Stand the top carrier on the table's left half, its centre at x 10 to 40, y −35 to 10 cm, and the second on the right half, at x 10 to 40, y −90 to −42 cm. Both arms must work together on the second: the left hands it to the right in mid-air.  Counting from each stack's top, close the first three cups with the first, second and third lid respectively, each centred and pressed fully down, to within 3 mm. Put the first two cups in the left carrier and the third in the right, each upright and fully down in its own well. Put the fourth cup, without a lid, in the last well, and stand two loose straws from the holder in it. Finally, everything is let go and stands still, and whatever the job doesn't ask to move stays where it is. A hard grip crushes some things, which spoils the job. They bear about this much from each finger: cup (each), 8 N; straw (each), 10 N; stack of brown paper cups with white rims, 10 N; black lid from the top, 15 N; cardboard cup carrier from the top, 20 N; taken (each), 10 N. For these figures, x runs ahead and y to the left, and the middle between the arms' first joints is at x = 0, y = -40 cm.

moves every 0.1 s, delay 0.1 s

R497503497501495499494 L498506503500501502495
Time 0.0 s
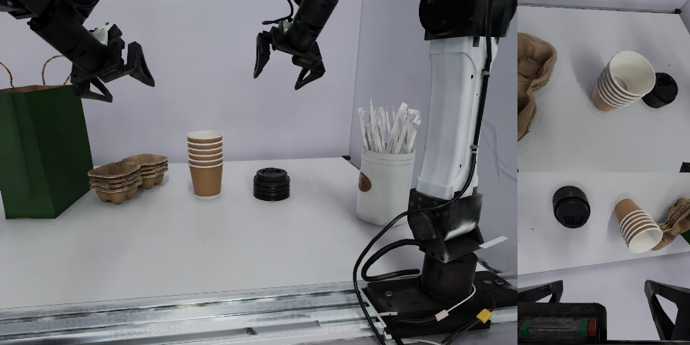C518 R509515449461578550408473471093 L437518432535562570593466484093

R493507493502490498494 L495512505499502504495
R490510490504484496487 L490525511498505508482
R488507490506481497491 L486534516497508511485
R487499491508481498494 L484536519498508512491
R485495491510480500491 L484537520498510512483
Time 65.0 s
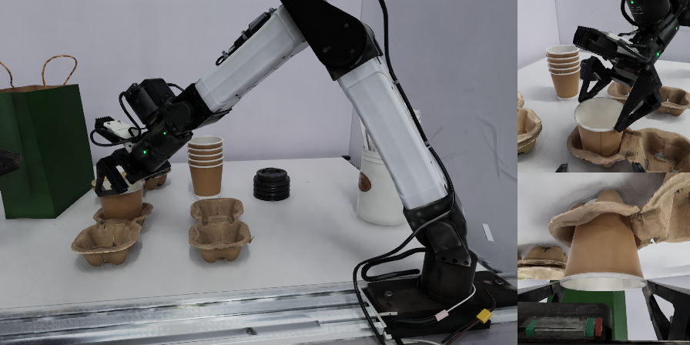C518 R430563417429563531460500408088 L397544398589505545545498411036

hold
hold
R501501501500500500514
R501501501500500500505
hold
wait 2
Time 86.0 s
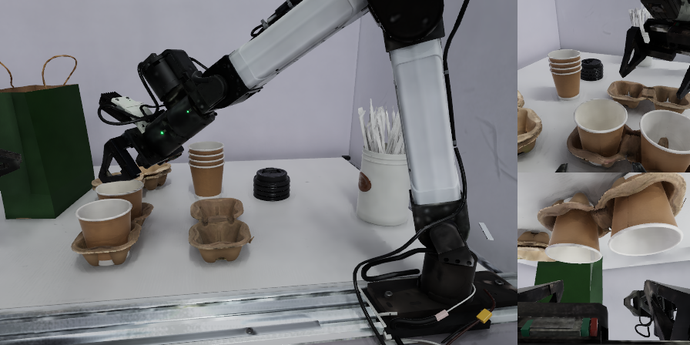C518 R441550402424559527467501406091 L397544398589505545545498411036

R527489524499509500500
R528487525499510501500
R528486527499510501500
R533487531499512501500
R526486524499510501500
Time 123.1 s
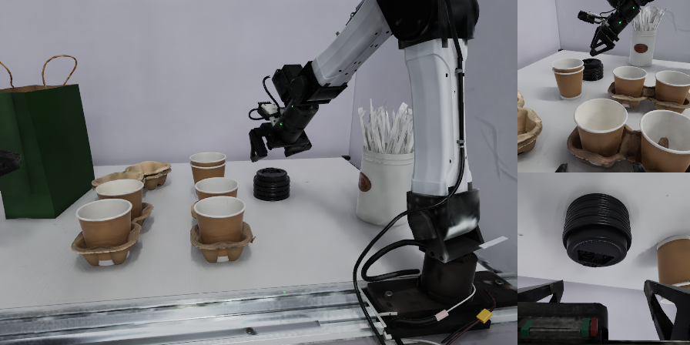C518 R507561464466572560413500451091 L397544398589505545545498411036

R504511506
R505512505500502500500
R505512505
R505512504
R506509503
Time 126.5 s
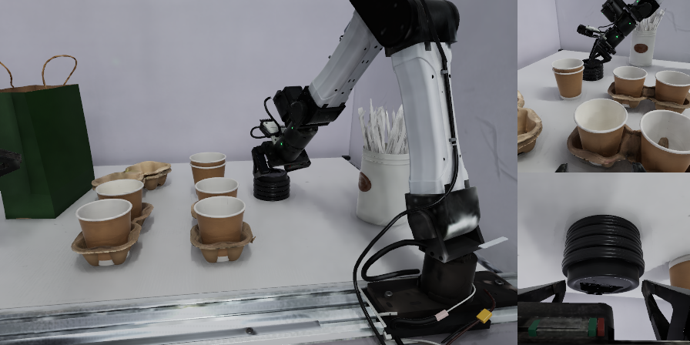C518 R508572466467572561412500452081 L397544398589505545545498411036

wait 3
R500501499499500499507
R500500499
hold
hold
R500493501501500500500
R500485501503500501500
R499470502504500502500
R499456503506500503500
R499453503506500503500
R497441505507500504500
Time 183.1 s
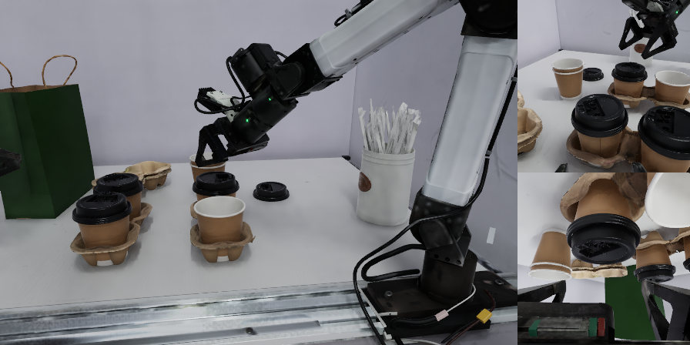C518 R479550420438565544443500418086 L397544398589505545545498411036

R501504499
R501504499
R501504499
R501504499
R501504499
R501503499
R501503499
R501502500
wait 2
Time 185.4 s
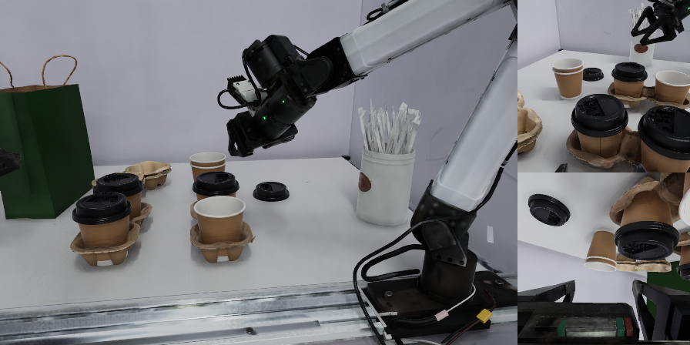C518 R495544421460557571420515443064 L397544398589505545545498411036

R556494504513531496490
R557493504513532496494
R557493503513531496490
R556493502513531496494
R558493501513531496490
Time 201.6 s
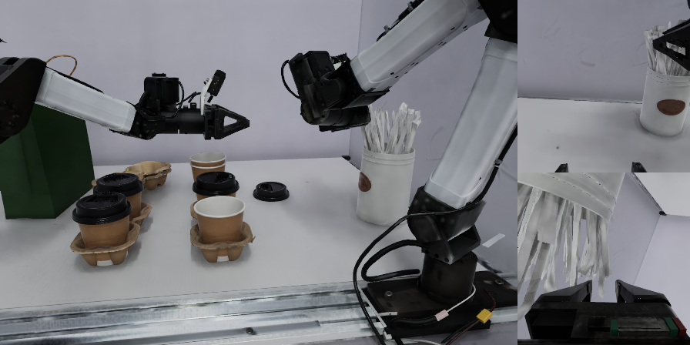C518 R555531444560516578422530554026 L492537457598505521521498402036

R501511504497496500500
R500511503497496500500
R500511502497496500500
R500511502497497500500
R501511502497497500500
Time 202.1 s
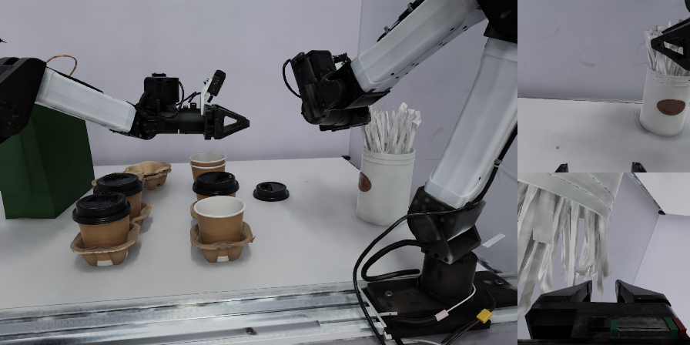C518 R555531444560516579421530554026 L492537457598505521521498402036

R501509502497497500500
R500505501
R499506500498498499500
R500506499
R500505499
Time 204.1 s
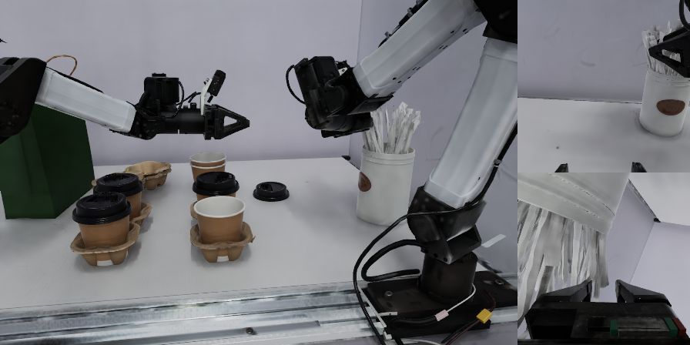C518 R556535445558519580420532551026 L492537457598505521521498402036

R500502502
R500504501
R499504500
R500504500
R500504500
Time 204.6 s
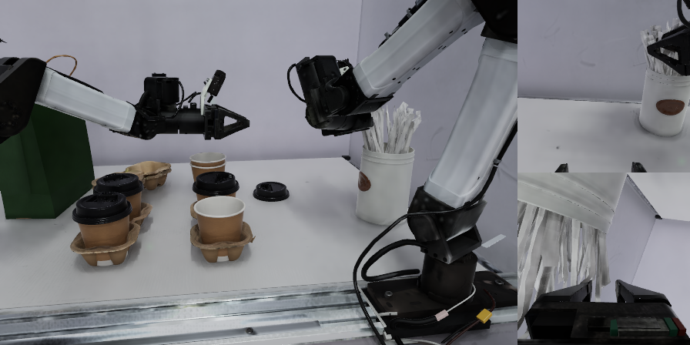C518 R556534446558518579420530552026 L492537457598505521521498402036

R500504500
R500504499
R501504499
R501504499
R501504499
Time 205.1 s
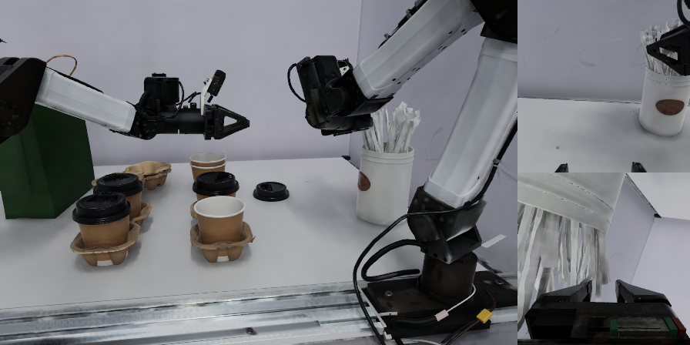C518 R556534446558517580420530551026 L492537457598505521521498402036

R500503499
R500502499
hold
hold
R500501500499500499487
R500501500499500499487
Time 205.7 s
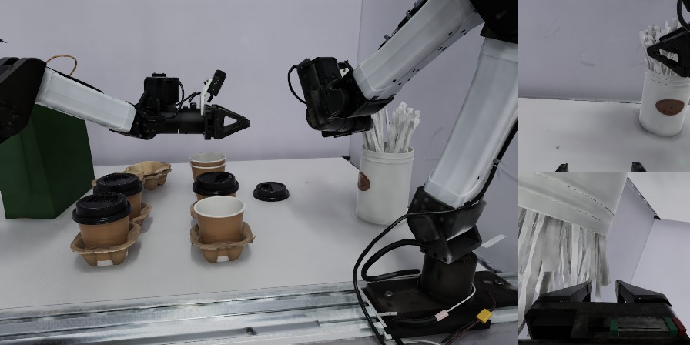C518 R556535446557518580420531551024 L492537457598505521521498402036

R500501500499500499491
hold
hold
hold
hold
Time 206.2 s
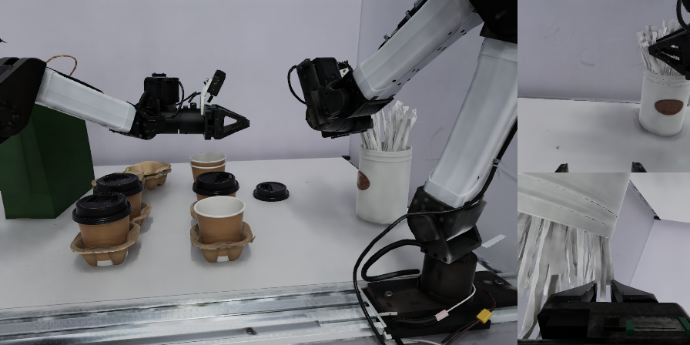C518 R556535446557518580420531551014 L492537457598505521521498402036

hold
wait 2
R500499498
R500499496
R500499494501501501506
R501498492501501501506
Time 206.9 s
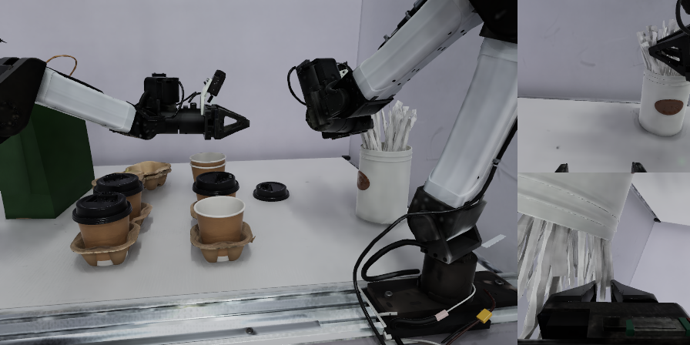C518 R556536445558518580420533550015 L492537457598505521521498402036

R501497491
R500496491503501502500
R500493493503501502500
R499491495504501502500
R499488496504501502500
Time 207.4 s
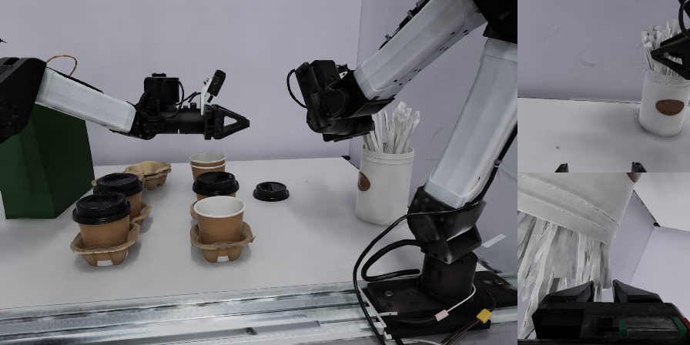C518 R556537444558520579420535549019 L492537457598505521521498402036

R498485497504501503500
R497482497505501503500
R497479498506502503500
R497478500507502504500
R498479500507502504500
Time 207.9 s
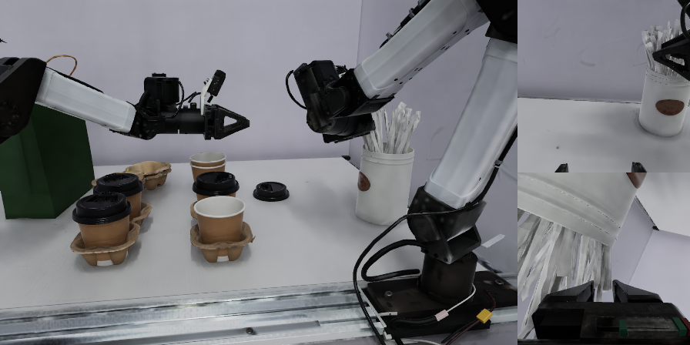C518 R556537443558521579421538548019 L492537457598505521521498402036

R498480500507502504500
R499481499507502504500
R499481500508502504500
R499481500508502505500
R499482500507502504500
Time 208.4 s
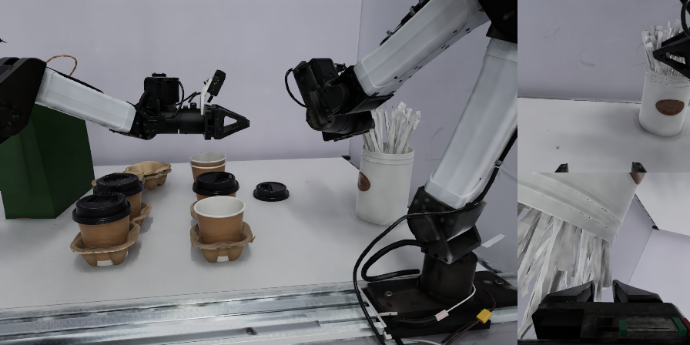C518 R556536443558521579421537548019 L492537457598505521521498402036

R499487500506502503500
R500494499503501502500
hold
hold
hold
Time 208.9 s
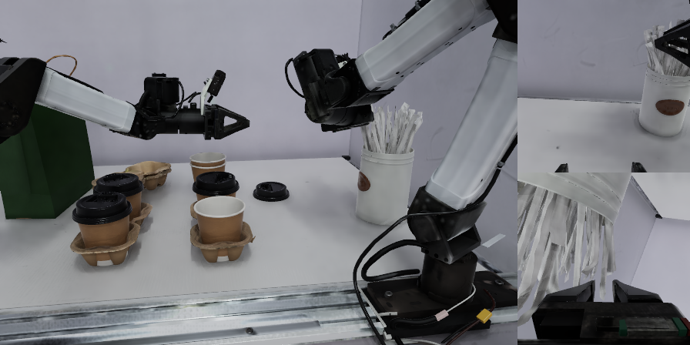C518 R555532443558518579420531551019 L492537457598505521521498402036

hold
R500502500
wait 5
R501501502
R502500504
R502500504
R501500504
R500500503
R500500503
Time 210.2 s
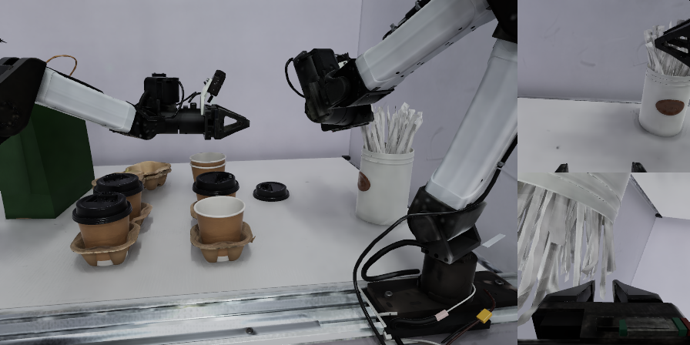C518 R555531443558518579420531551019 L492537457598505521521498402036

R500500503
R500500503
R499500503
R498501503
R498501502
R499500502
hold
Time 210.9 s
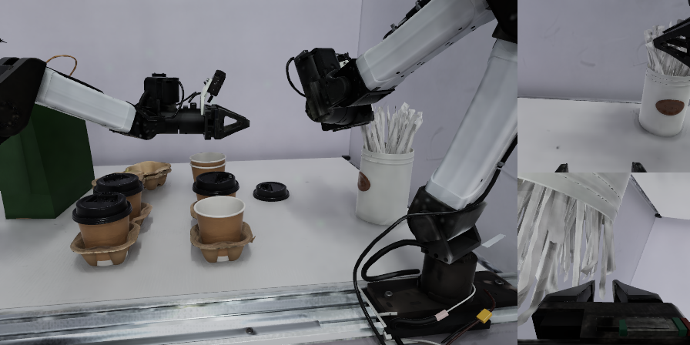C518 R555531444558518580420531551019 L492537457598505521521498402036

hold
hold
hold
R499500500500501500486
R499500500500501500486
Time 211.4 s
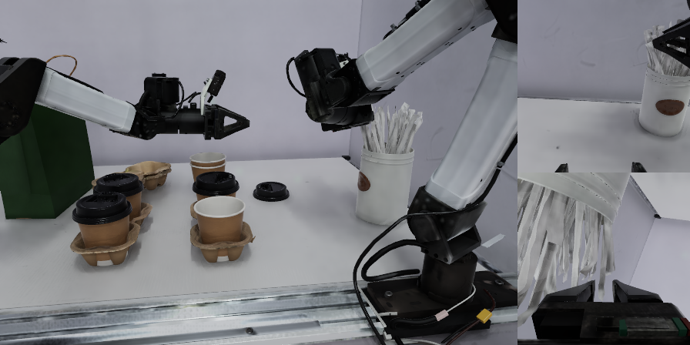C518 R555532444557519580420532550017 L492537457598505521521498402036

R500499500501501500492
hold
R502500499
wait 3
R501500499
hold
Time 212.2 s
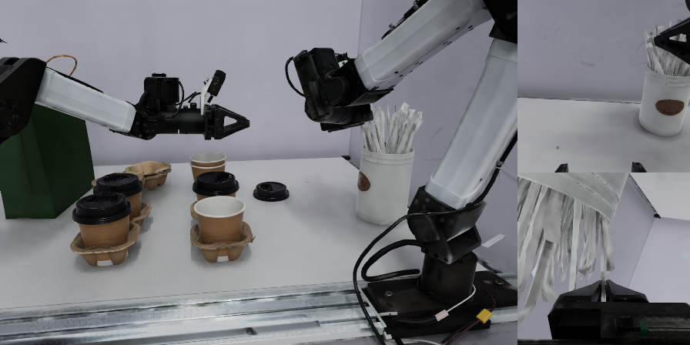C518 R555531445557518580420531551004 L492537457598505521521498402036

R501501499
R502501499
R501501499
R501502499
R500502499
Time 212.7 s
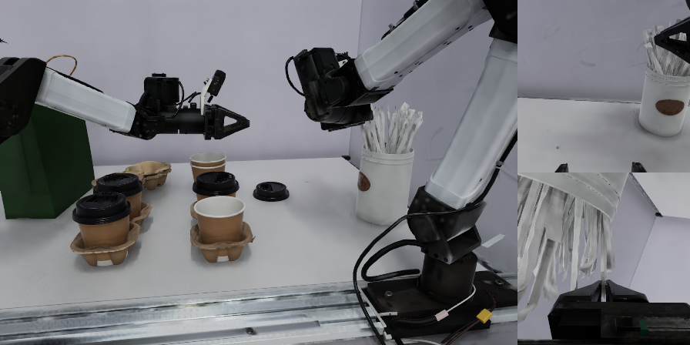C518 R555531444558518579420531552004 L492537457598505521521498402036

R501502499
R500502499
R501502499
R501502499
R500496500
R498490501
R494476504
R492463506
R489452508
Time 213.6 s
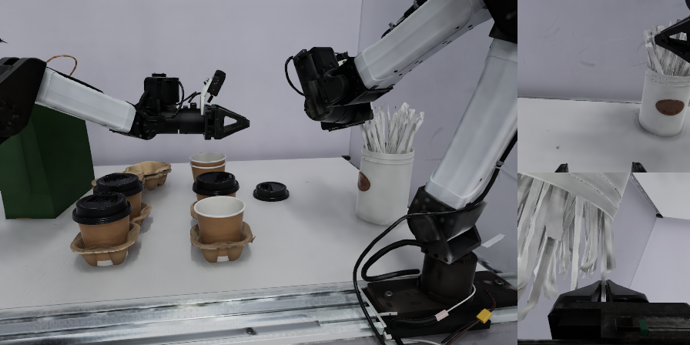C518 R555529445558518579420531552004 L492537457598505521521498402036

R488450508
R488457506
R487460506497499498500
R487461505496498497500
R487462505496498498500
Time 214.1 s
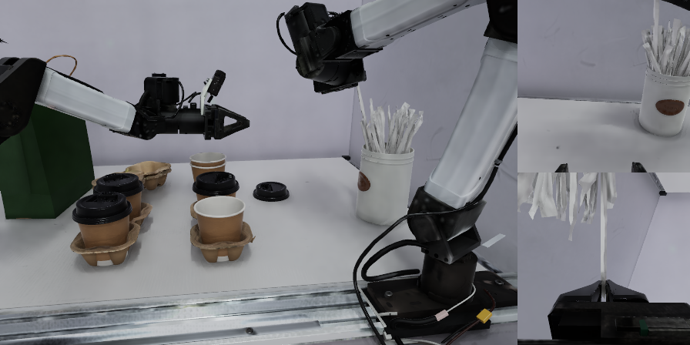C518 R551511449559517579420529553004 L492537457598505521521498402036

R486460505497498498500
R486459505497499498500
R486462505497499498500
R485463504497498498500
R485467502497497499500
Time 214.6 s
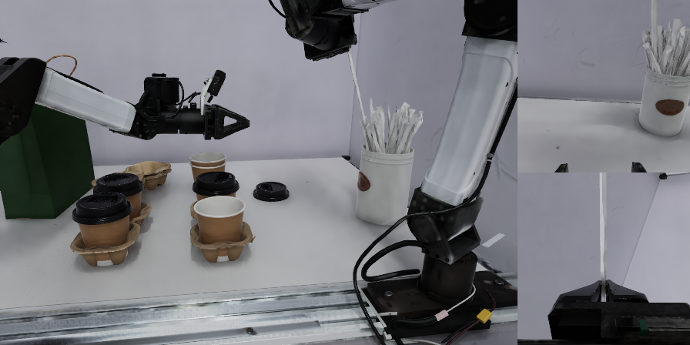C518 R547495452559517579420530553004 L492537457598505521521498402036

R485471501497496499500
R489480500497497499500
R487489497497494499500
R484495496496492499500
R481496495497491500500
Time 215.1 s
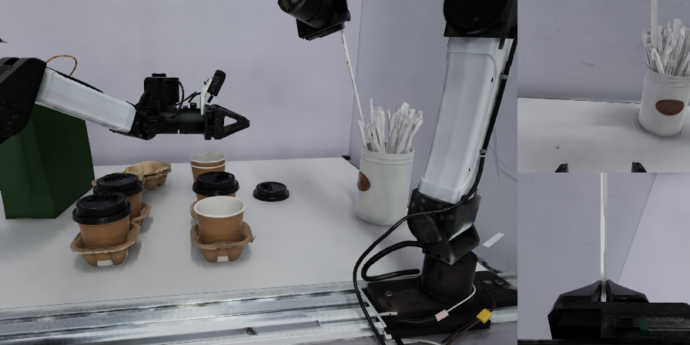C518 R543487453557518580420531551004 L492537457598505521521498402036

R481495496497490500500
R482494497497490501500
R483493498498490502500
R483492498498490502500
R482492498498490503500
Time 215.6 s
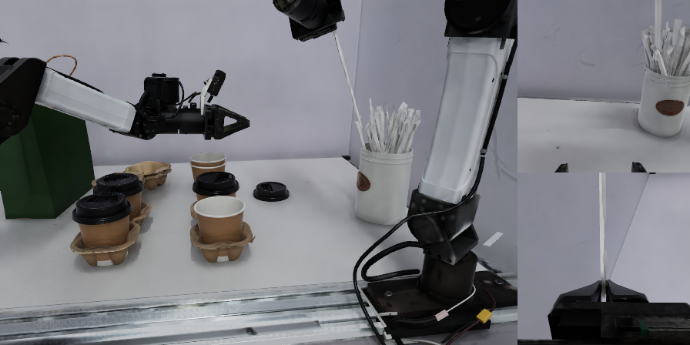C518 R539488453553519583418533546004 L492537457598505521521498402036

R484491498498491503500
R487491498499492503500
R489494499499493502500
R490496499499494502500
R491496499499494502500
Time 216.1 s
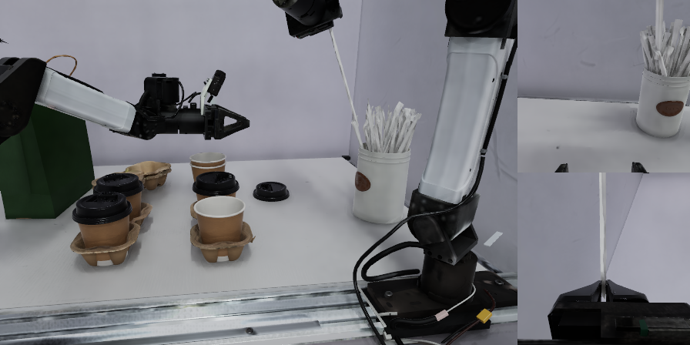C518 R537487452550520584416533542004 L492537457598505521521498402036

R491496499499494502500
R492495499499495502500
R495495499500496502500
R498495499
R501498499
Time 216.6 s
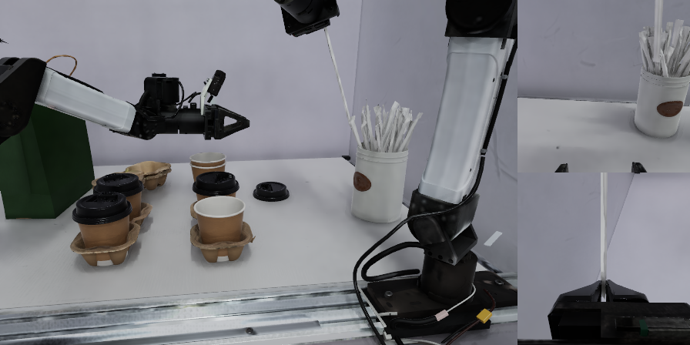C518 R534486452545522586413532537004 L492537457598505521521498402036

R503497498
R504497498
R504497498
R503498499
hold
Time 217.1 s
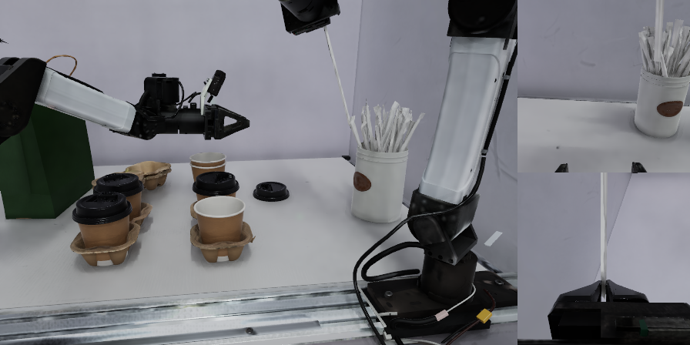C518 R534486452544522587412532536004 L492537457598505521521498402036

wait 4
R494500500
R487500500
R474500494499499500500
R462503488498496500500
R462506485496495499500
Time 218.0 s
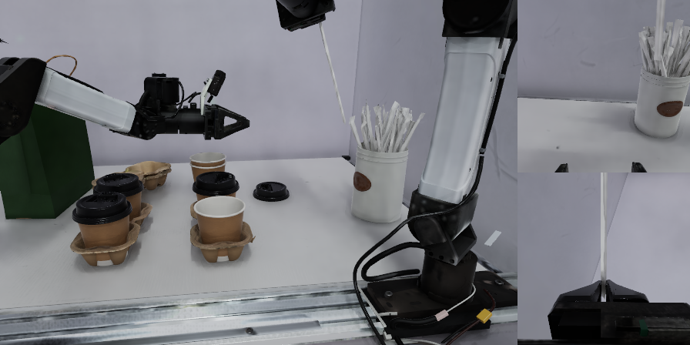C518 R529484451542521588411530535004 L492537457598505521521498402036

R465510478495494498500
R469511475495493498500
R468512471495491498500
R477511477496493498500
R476510478496493499500
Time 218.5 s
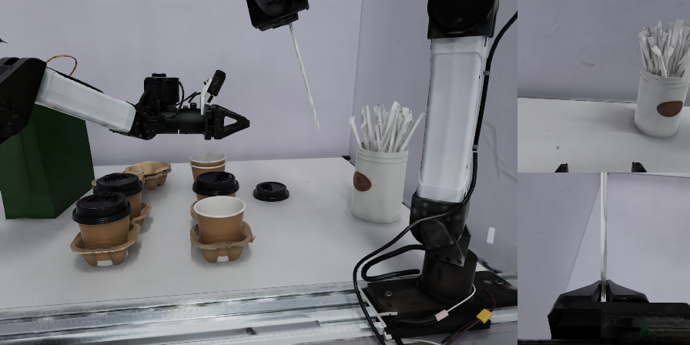C518 R514485442530526592407531521004 L492537457598505521521498402036

R474510478495493499500
R466511473494490499500
R472511478495492499500
R473514477494491498500
R472514477494491499500
